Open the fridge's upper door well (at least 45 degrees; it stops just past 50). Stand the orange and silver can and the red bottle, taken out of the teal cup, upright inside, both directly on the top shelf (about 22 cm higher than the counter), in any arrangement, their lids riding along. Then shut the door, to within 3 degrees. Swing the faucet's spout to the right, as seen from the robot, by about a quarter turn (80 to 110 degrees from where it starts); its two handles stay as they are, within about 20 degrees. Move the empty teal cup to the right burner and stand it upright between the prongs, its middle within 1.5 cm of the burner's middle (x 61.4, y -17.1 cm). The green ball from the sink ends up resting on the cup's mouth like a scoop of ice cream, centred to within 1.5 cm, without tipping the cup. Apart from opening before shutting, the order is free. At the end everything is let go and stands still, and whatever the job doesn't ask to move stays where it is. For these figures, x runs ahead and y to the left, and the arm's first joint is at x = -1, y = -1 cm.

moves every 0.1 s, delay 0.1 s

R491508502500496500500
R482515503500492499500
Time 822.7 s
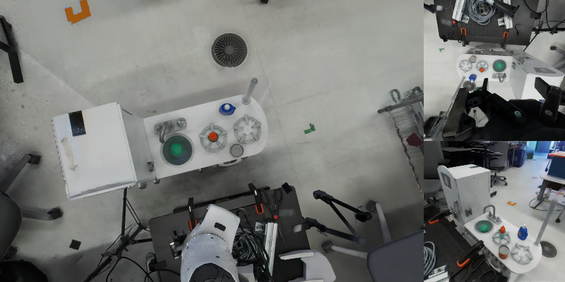C586 R493696211491600505406493467088e540640096

R471524505500488499495
R464530508500485499495
R460533509500483499500
R470525508500487500500
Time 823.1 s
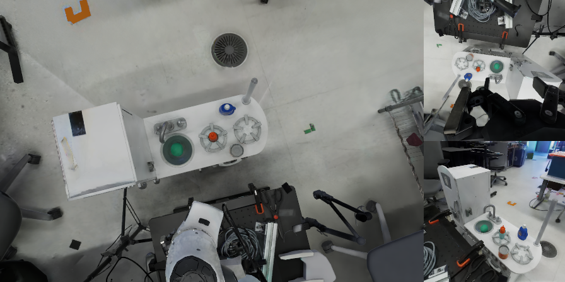C586 R486702212493600504410495458083e540639099

R469524508500487500500
R468524508501485501500
R463527508501483501500
R468524506500486501500
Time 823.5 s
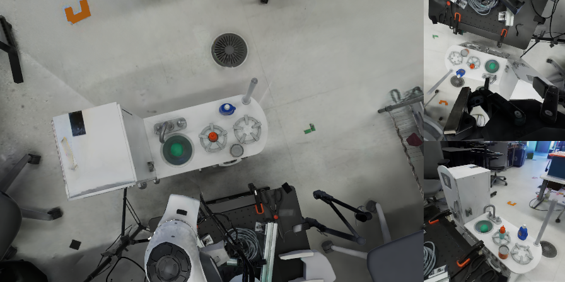C586 R477710214494600503416496446083e538636106

R466525506500486500493
R465526507500485500493
R461529508500483500494
R467523507500486501500
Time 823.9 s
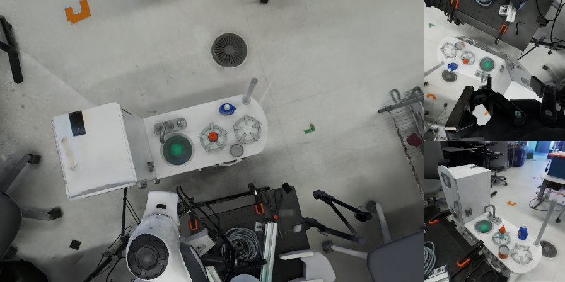C586 R468718215495600502424498435075e535634112

R466524508500485500500
R465524510500484500500
R460526511500482500500
R467520510500486500500
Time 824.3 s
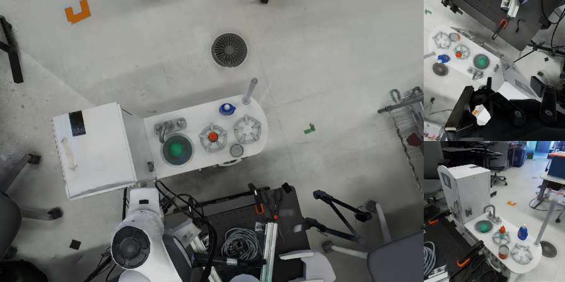C586 R458727216495600501436498423076e531633121

R466522511500485499494
R464523513500484499494
R461526514501482499495
R467521513501485499500
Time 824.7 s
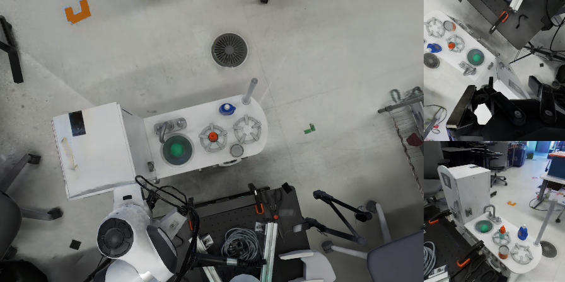C586 R450734217495600500446497416070e527632128

R466523514501485498500
R465524514501484498500
R461526515502482498500
R466522513501485499500
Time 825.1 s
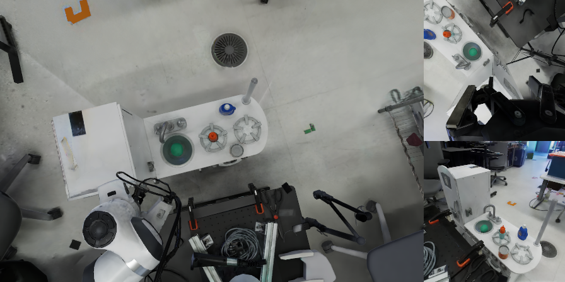C586 R441742218497600499458498409070e521633137

R465523514501485499493
R463525514501484499493
R460527515501483499494
R465523513501485499500
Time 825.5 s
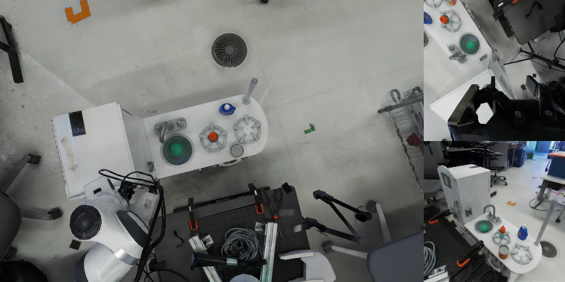C586 R432749220498600499472498404062e514636146

R464525514501485499500
R463526514501485499500
R460529515501484500500
R468521513501488500500
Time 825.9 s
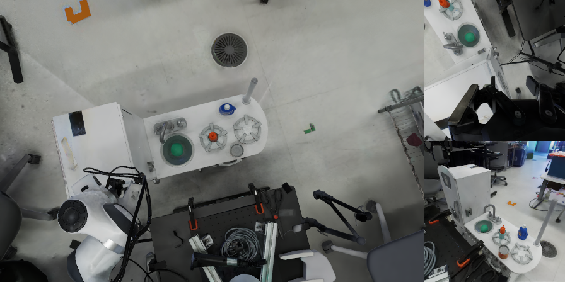C586 R424757222499600499485498401062e508639154

R469525513501489500495
R469528513502489500495
R472525512502490500500
R475531510501492500500
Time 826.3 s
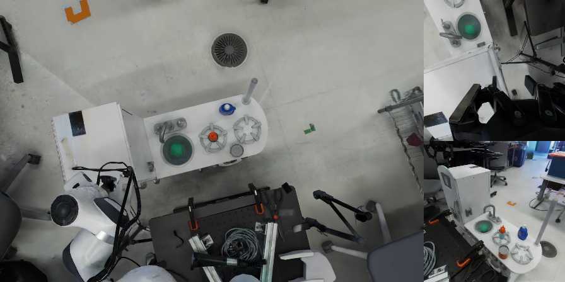C586 R416765223500600499495499400057e502644161

R478534510501494500500
R484531502501496500500
R490526494502497501500
R494515479502501501500
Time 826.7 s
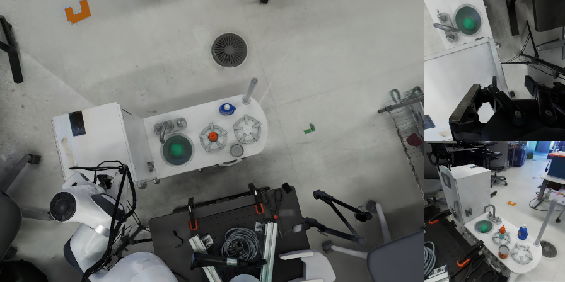C586 R411776223501600498500498400057e497649166

R498505467502505500500
R501498470502506500500
R500495463503508500500
R500492459503510500500
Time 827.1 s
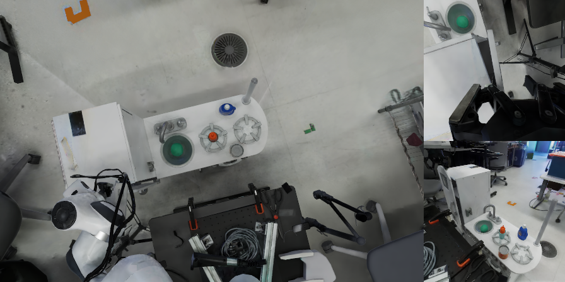C586 R410779216501600497497497400058e495649165

R500492464503509501500
R496492460502510501500
R492492458502512501500
R493492465502511501500
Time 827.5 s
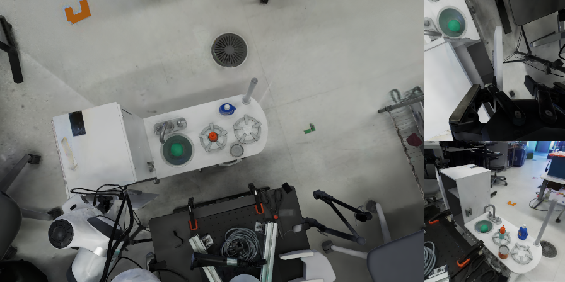C586 R409779205501600498488498401058e495647161

R489492466502511501500
R487492469502510501500
R486493472502510502500
R488493477502508502500
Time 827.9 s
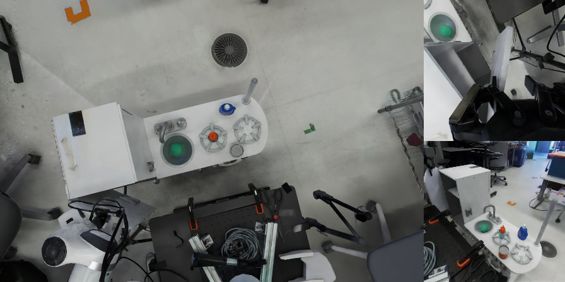C586 R405779195502600498479499402058e494646157

R489493482502507502500
R490493486501506501500
R491493489501506501500
R491494490501505501500
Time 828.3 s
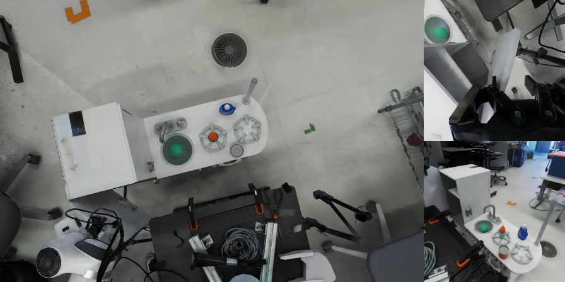C586 R402779190501600499473499404058e493646156

R491494491501505501500
R490494491501504501500
R490494491501504501500
R490494492501504501500
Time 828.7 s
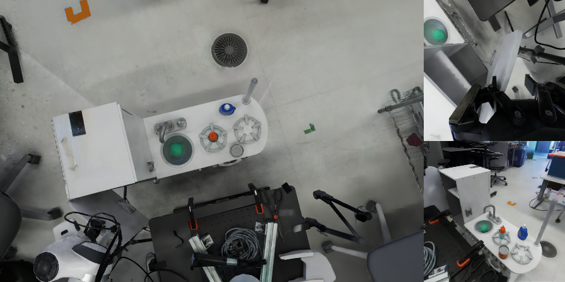C586 R401779187501600499470499405058e492646155

R492495495501503501500
R492495495
R492495495
R492495495
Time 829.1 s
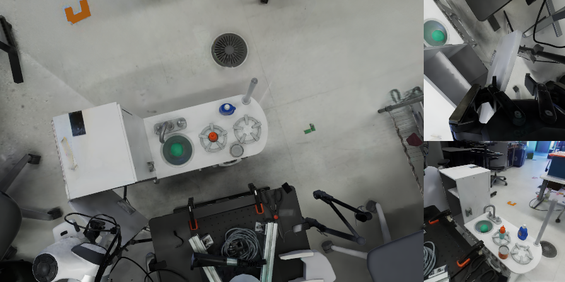C586 R400779187501600499468499405058e492646155

R492495495
R492495495
R492495495
R492495495
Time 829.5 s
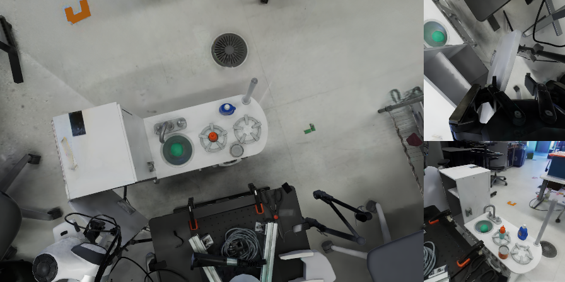C586 R400779187501600499467499406058e492646155

R494480498501500501515
R496465501501500501515
R508460509501498500524
R525462518500497498514
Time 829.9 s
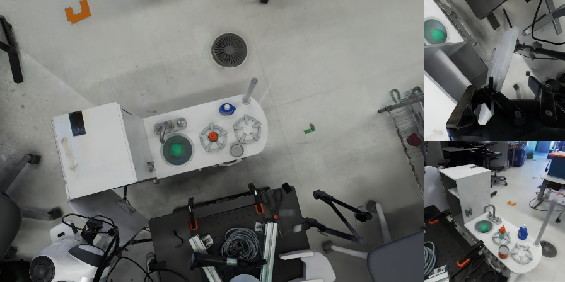C586 R398775187499600500467500406071e493645154

R540469525499496496511
R549482529498495495507
R554493530497494495500
R556499529497493495500
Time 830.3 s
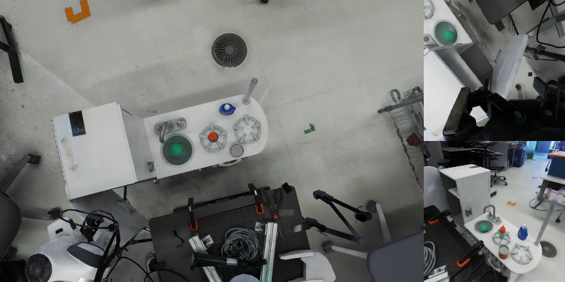C586 R406766195502600501470502405086e499642152

R546501521497494496500
R545502520497494496500
R546502519497494496500
R550503522497493496500
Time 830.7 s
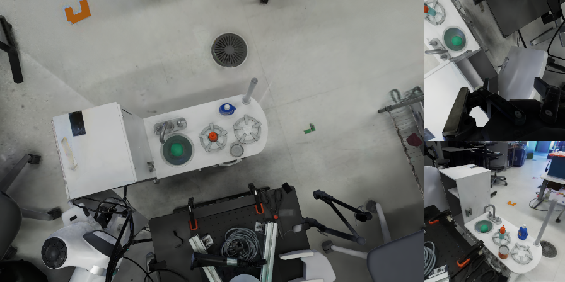C586 R415768201505600501474502403086e502641152

R544501519498494497500
R546502520498494497500
R547503521498493496500
R550504524498493496500
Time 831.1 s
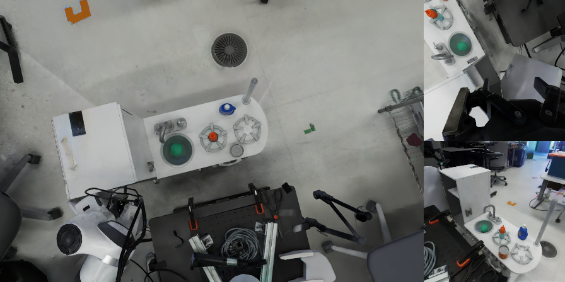C586 R426770208508600500479501402086e505640153

R543503521499494497500
R545505522499494496500
R546506523500493496500
R550508526500492495500
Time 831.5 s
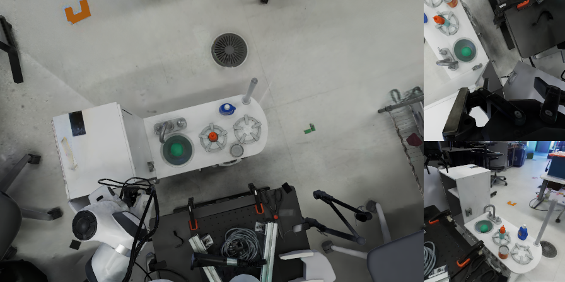C586 R435772214511599498483500402086e507640154

R543507522500493496500
R543509522500493496500
R543512523500493496500
R546516525500493495500
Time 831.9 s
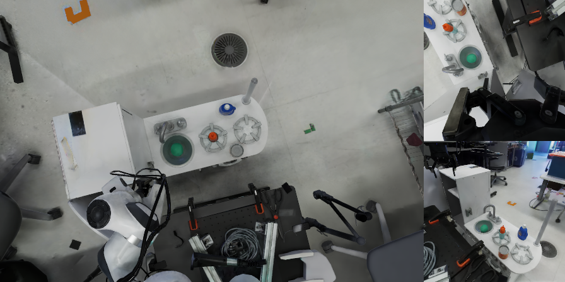C586 R446775220515599498487500401086e508640156

R538514522500494496500
R537518523499494496500
R537522524499494496500
R541525526499493496500
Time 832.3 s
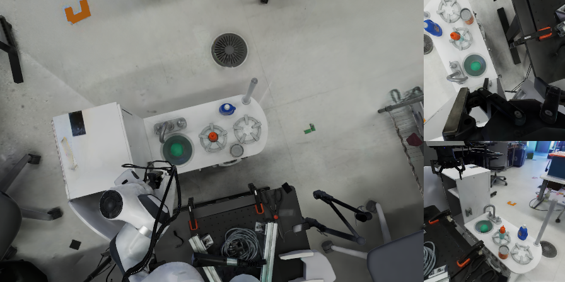C586 R456778225520598499491501400086e509641158

R535522523499494497500
R535524523499494496500
R536525523500494495500
R538528525500494494500
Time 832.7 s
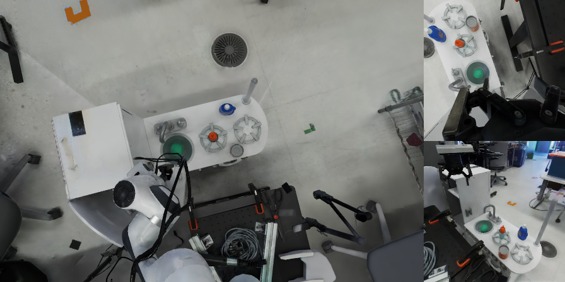C586 R466784231524597499494500400086e509643163

R532524522499495496500
R532527523499496496500
R532528525499496495500
R535532527499495494500
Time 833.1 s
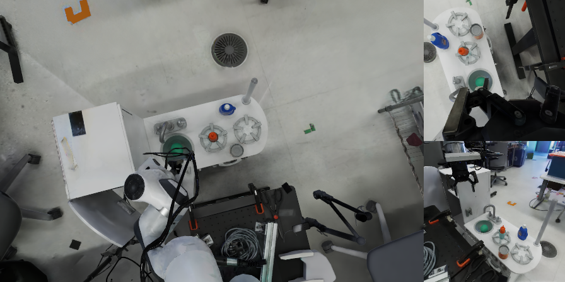C586 R474791235529596500497500400086e508646168

R529528524499496495500
R529531524499496495500
R530533524500496494500
R533536525500496493500
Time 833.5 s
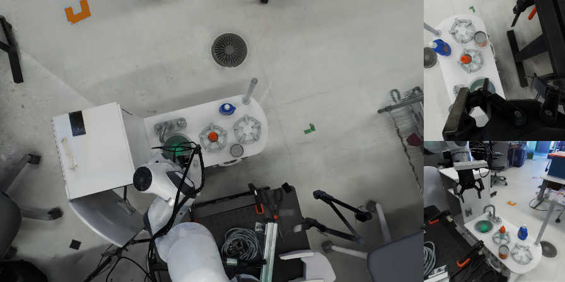C586 R482798240534594500499500400086e506650174

R528531522500497494500
R527533521500498494500
R527535522501499494500
R530539523501499493500
